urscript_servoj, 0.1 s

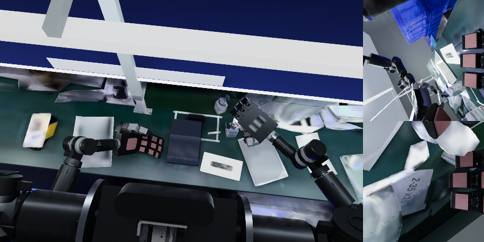R joints 132 -47 -147 -85 -14 -18 41, 506 -287 161, -1 73 -68, 100 6 4, 50, tips -28 91 160, -23 147 174, -34 164 145, -31 182 118. L joints 77 80 102 78 -41 -64 103, 374 122 144, 74 -67 10, 39 54 74, 71, tips -24 -97 159, -12 -171 180, -20 -193 156, -19 -210 126. Camera 22 -24 1405, 34 2 -94, 11 -99 2
servoj([2.3029, -0.8250, -2.5616, -1.4856, -0.2500, -0.3067, 0.7087]) # right
rq_move(147) # right
set_thumb([-0.028, 0.091, 0.160]) # right
set_index([-0.023, 0.147, 0.174]) # right
set_middle([-0.034, 0.164, 0.145]) # right
set_ring([-0.031, 0.182, 0.118]) # right
servoj([1.3399, 1.3937, 1.7760, 1.3568, -0.7121, -1.1146, 1.7903]) # left
rq_move(106) # left
set_thumb([-0.024, -0.097, 0.159]) # left
set_index([-0.012, -0.171, 0.180]) # left
set_middle([-0.020, -0.193, 0.156]) # left
set_ring([-0.019, -0.210, 0.126]) # left

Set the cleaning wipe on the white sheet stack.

servoj([2.3107, -0.8203, -2.5654, -1.4917, -0.2498, -0.3023, 0.7113]) # right
set_thumb([-0.027, 0.091, 0.160]) # right
set_index([-0.022, 0.147, 0.174]) # right
servoj([1.3821, 1.4121, 1.7339, 1.3280, -0.7598, -1.1061, 1.7416]) # left
rq_move(96) # left
set_index([-0.007, -0.177, 0.184]) # left
set_middle([-0.014, -0.200, 0.160]) # left
set_ring([-0.014, -0.217, 0.130]) # left
